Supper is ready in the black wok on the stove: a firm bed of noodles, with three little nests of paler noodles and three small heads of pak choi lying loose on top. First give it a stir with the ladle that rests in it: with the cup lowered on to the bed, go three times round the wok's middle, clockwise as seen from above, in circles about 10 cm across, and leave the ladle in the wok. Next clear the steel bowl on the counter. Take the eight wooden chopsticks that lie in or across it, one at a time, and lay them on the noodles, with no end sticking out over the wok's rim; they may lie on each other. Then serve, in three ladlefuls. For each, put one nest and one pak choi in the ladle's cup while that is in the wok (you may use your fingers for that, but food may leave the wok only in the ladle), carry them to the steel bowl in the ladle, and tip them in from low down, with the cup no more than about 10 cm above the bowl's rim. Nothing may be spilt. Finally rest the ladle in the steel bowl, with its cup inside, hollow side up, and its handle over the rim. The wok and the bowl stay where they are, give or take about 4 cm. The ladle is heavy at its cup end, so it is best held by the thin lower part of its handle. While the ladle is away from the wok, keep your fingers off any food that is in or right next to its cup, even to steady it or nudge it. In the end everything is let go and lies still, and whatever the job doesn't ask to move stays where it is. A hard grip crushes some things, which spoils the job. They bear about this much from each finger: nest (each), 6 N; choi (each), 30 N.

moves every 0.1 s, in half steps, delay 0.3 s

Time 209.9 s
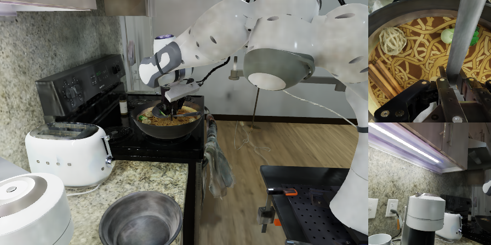C524 R489598478508597523422520441019e547507366

R509438520490452476490
R507440518490452476490
R506444517491456475490
R504450516496458470490
R497464514507470467490
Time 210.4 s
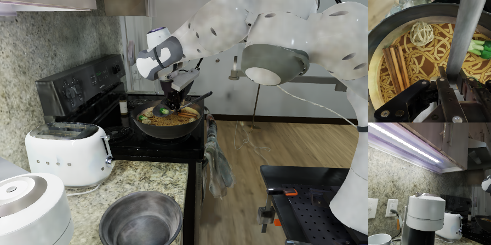C524 R494592480522596520447529420019e547506370

R492480514520480463490
R485494516528488466490
R483502517534494466490
R480504514530498476490
R479498513524498484490
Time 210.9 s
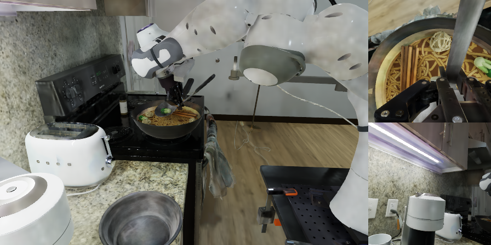C524 R497587480536590524467536413019e547507371

R476496510520498491490
R475494506517500494490
R470494499516500496490
R467496493516500496490
R463494489514500497490
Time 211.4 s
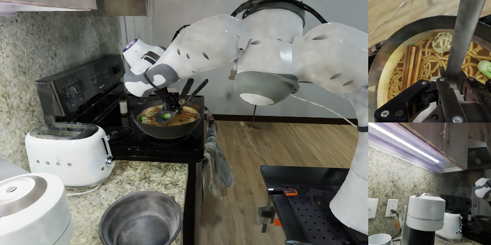C524 R496592480548581534476550417019e543516369

R459496485510500499490
R456496479508498500490
R455494478507498501490
R453496476507498501490
R453496476507500501490
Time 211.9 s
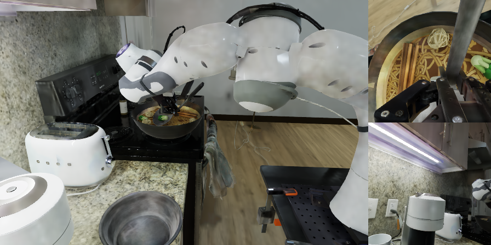C524 R492593477550578537477553419019e542519368

R452496475506500503490
R450496476506500503490
R450496476504500504490
R450496476504500504490
R450496479504500504490
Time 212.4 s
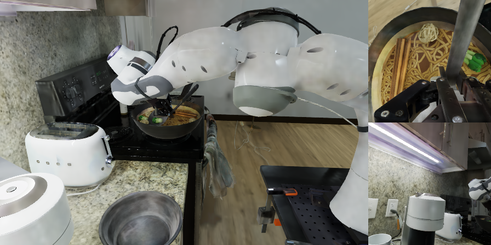C524 R487593472551577538477554419019e542521368

R449498481504498504490
R455498486504498504490
R459498490504498504490
R466502497499498510490
R469506500494498517490
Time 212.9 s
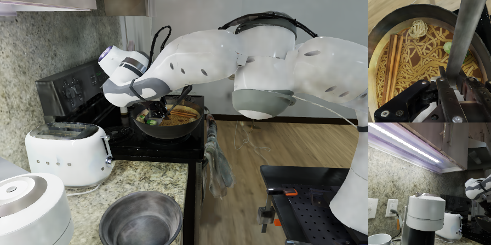C524 R483593467551577538478555419019e542523368

R473516502485498527490
R477522503475498537490
R483528506465498544490
R487530502461498548490
R490530499459498550490
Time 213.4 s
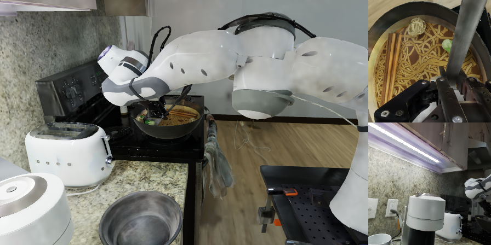C524 R482594468548580535474551418019e542521370

R493528496459498550490
R494516494459498550490
R494506494461498551490
R494496494461498551490
R496486496462498550490
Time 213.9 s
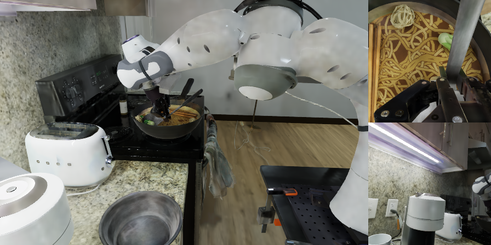C524 R483598471527595515465524410019e545512375

R496476499464498551490
R494470503465500550490
R490468504472500545490e537450539
R490468504476502538490
R486460497486518523490
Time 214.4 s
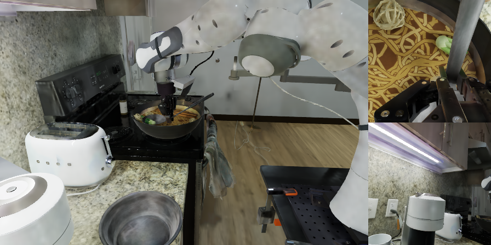C524 R486600472504599491463493407019e550504382

R483452492494532509490
R479444487500546500490
R479438487503552494490
R483436492504556490490
R489436497506558489490
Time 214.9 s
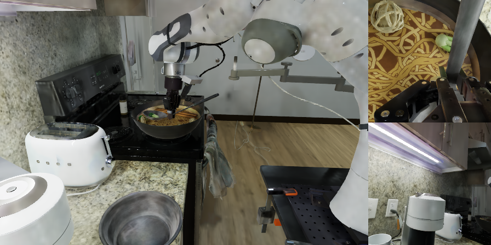C524 R485595473492598482454481413019e553500386

R492436503507558487490
R492436506508558489490
R490436507508558489490
R490436507511558489490
R487436507511556489490
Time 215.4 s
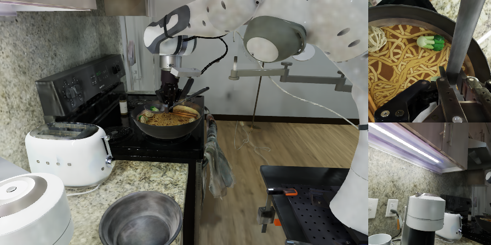C524 R484587470495599486426487434019e553498382

R487438507513556487490
R487442507511554489490
R487446510513552490490
R490462513513536493490
R492476514511522494490
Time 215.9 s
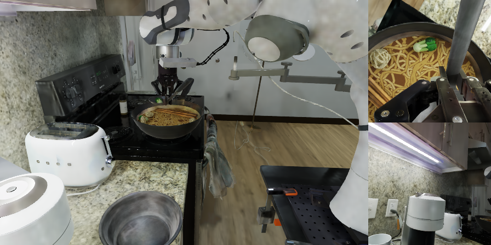C524 R483578469499599489407495463019e553497379

R492486514510510496490
R492490514508506497490
R492488514507504499490
R492486514507504499490
R490486510506502500490
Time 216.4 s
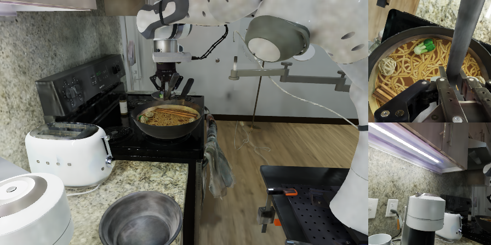C524 R483574469501600491403498476019e553497378

R493492504
R494496500
hold
hold
hold
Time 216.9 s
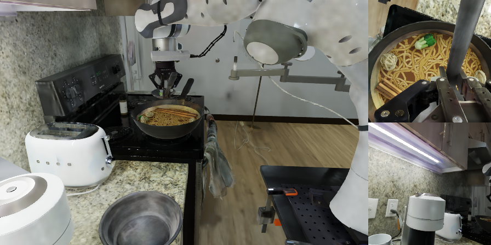C524 R482573471502600495403500477019e552498378

hold
hold
hold
hold
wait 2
R501504470
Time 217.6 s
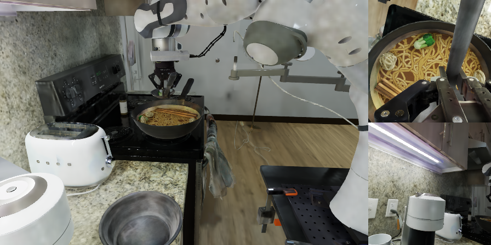C524 R481573471501600495403500477019e552498377

R500508441500496500490
R501510414500494500490
R499510395499492501490
R501508391497492503490
R503506394499494504490
R506504397497494506490
R509504397497496506490
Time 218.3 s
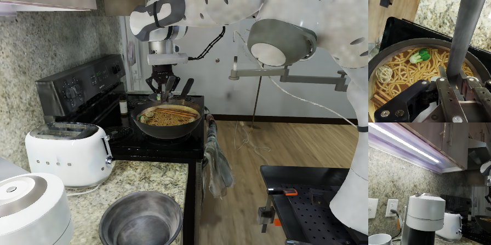C524 R480575458504600494404502474019e553496368

R510506398497496506490
R510506398499496504490
R512506397497494503490
R510506398497494503490
R510508398497494503490
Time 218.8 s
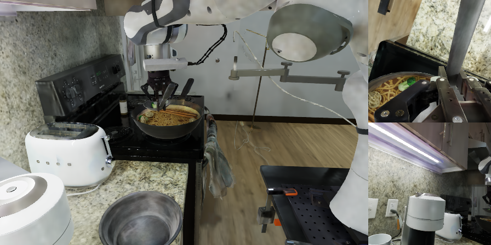C524 R479576441503600494405501470019e556492356

R511508401499494504490
R511506401
R511506401500496503490
R509506400499494501490
R511506401497494503490
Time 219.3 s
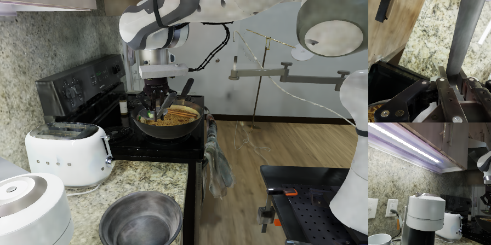C524 R479578421503600492406501466019e562489344

R509510402497494503490
R511512404497494503490e548476460
R508512404497494503490e546478461
R506518405499494504490
R503524405499494504490
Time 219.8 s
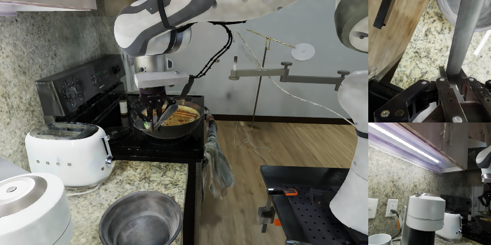C524 R479580402505600492408501462019e568487335

R504530408499494504490
R505536409499494504490
R505542412499494504490
R504548414500494503490
R502550415501494504490
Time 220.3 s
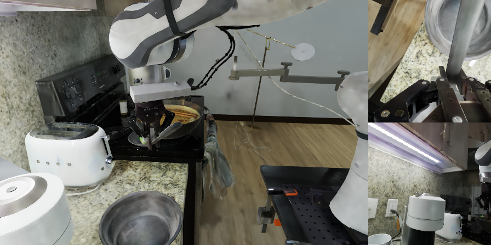C524 R479583384505599491409500458019e573486327

R502550415501494504490
R502550418503494503490
R501552419503494503490
R499552421503494503490
R499552421501494504490
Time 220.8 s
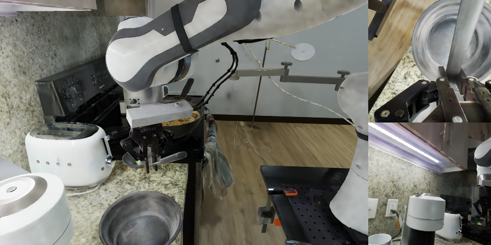C524 R479590368505599490411499454019e577487322

R499552421500494506490
R499550421500496506490
R499546426500498506490
R500536446
R498530456500500506490
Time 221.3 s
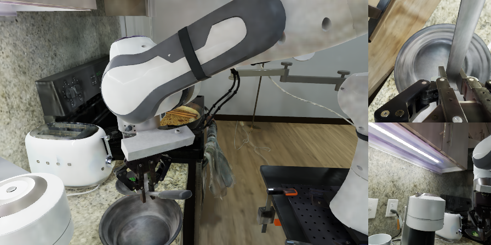C524 R479599350504599488414497449019e580490317

R498524465499500507490
R497522469497500506490
R500520472
R500518475499500504490
R498516479
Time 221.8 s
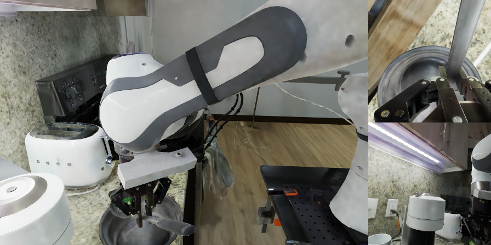C524 R478604340503599486414495449019e581491314

R498516482
R498514482500500506490
R498514482
R498514484
R500512489
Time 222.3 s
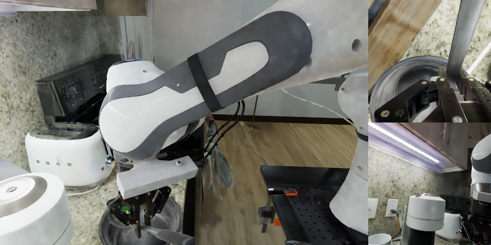C524 R478606336502599484414493449019e581492313

R500510494
R501508499
R500508500
R500508500
R503508500
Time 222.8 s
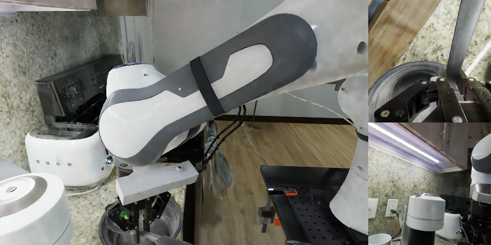C524 R478607333501599483415492449019e582492313

R503506500
R504502501
hold
hold
hold
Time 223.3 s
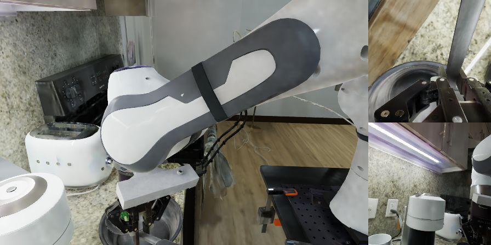C524 R478608333500599484415492449019e582492313

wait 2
R504484527501500499490
R506474554506500497490
R509464579508500494490
R512458590507500493490
R516458592506500491490
R516458592503500491490
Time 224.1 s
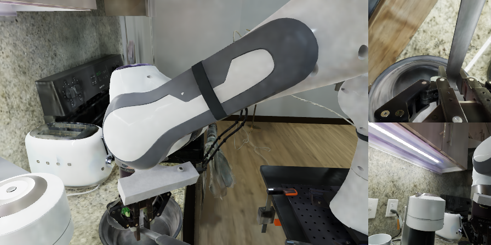C524 R477607338499599487414492450019e582492313

R515460590500502492490
R512460590499502493490
R511462589497504494490
R511462589496506493490
R511462589496506493490
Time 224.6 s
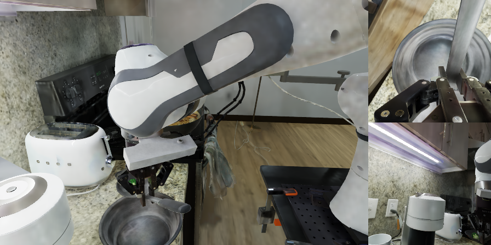C524 R478600356500600493412497453019e580490316

R509462588494506494490
R506460588496506496490
R502460586496508496490
R501458585496508496490
R498458585496506496490
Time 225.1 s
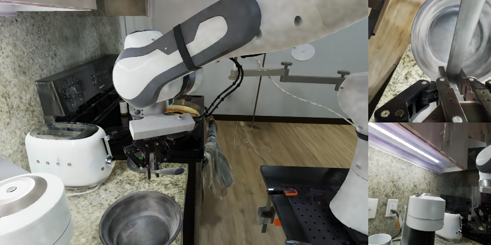C524 R479595374501600493408498461019e576488321

R496458586496506496490
R496456586496506496490
R496456586496506496490
R495456588496508496490
R496456586496508496490
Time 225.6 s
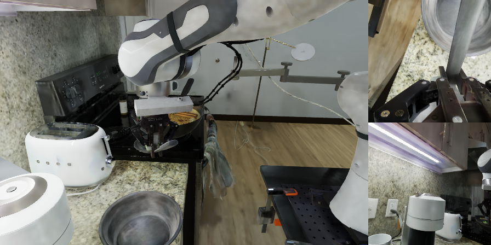C524 R480590391500600493405498469019e572487328

R494462589496508496490
R492466591496510496490
R489470591496510496490
R485480592497514494490
R481490591499516496490e448534558
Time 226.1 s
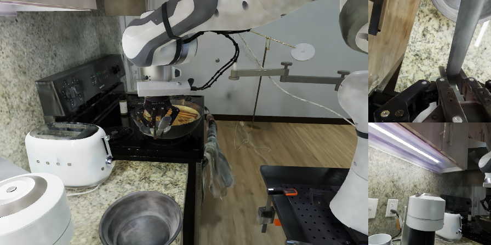C524 R480584411499600492402497480019e566487337

R478498591500518494490
R472506591499520493490
R468514589499522493490
R465520592499522493490
R467524594499522493490
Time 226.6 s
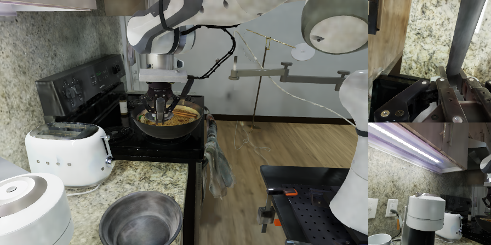C524 R479581429496600491400496492019e560489348

R468528592499520493490
R470530591499520493490
R472538588499516493490
R474546586499512493490
R477552584500508492490
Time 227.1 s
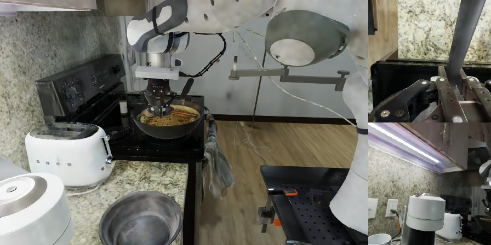C524 R475583447495600492400496507019e553496360

R481564571503504491490
R485568555506502491490
R485562535507500493490
R485560521513498493490
R485554510515498493490
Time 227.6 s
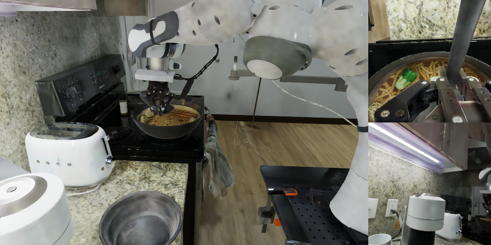C524 R474590462495600494401496514019e548504370

R487550504515498493490
R490546501514498494490
R497542500511500494490
R501540501511500494490
R504536501510500496490
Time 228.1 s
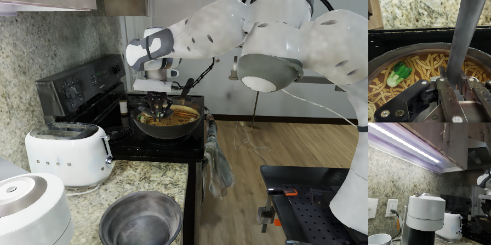C524 R472597465498600502401497514019e546510370

R506536503510500496490
R507532501508500494490
R506526500507500496490
R506520500
R507516501
